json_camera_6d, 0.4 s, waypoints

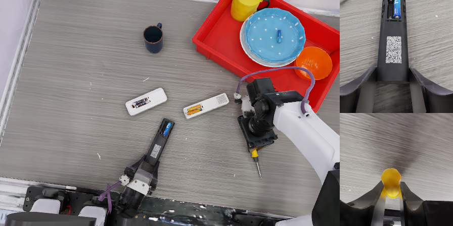R 257 105 729, 4 38 93, 97 -24 6, 15. L -59 149 723, 40 -83 40, 91 40 -9, 40. Camera 756, 0 -22 -98
{"right": {"position": [0.257, 0.105, 0.729], "rotation": [-0.249, -0.894, 0.372, 0.968, -0.244, 0.062], "gripper": 0.015}, "left": {"position": [-0.059, 0.149, 0.723], "rotation": [0.084, -0.400, -0.913, 0.913, 0.398, -0.090], "gripper": 0.040}}

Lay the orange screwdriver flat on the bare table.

{"right": {"position": [0.262, 0.116, 0.737], "rotation": [-0.231, -0.887, 0.400, 0.972, -0.226, 0.061], "gripper": 0.000}, "left": {"position": [-0.059, 0.149, 0.723], "rotation": [0.085, -0.401, -0.912, 0.912, 0.400, -0.091], "gripper": 0.026}}
